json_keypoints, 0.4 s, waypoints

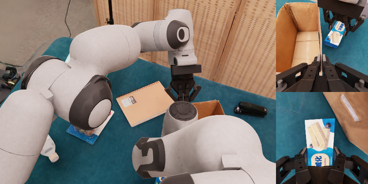R 410 -50 66, 0 1 -100, 5 -100 -1, 52. L 582 -27 152, -57 -35 -74, -52 86 0, 3. Camera -1 -119 1001, 55 25 -80, 42 -91 0
{"right": {"points": [409.3, -51.2, 186.3, 408.0, -14.5, 66.5, 411.4, -86.1, 66.0]}, "left": {"points": [650.9, 15.4, 240.7, 575.9, -16.7, 151.8, 587.8, -36.4, 151.9]}}

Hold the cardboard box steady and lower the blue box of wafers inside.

{"right": {"points": [402.7, -68.0, 348.9, 413.8, -44.5, 230.7, 422.4, -74.9, 229.7]}, "left": {"points": [650.8, 15.4, 240.8, 576.7, -18.1, 151.9, 587.1, -35.2, 152.0]}}
